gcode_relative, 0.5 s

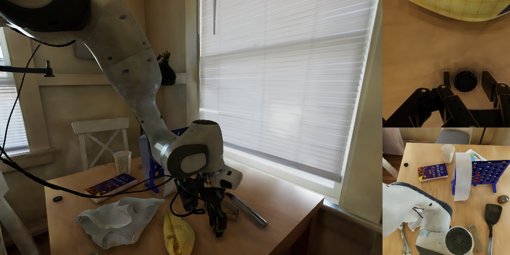R 597 -208 18, 9 -6 -99, 50 87 0, 45. Camera 181 -517 461, 69 69 -23, 70 -71 -1

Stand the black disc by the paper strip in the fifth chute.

G91 G1 X0.7 Y0.1 Z-0.5 A0.0 B0.0 C0.0 S44.8
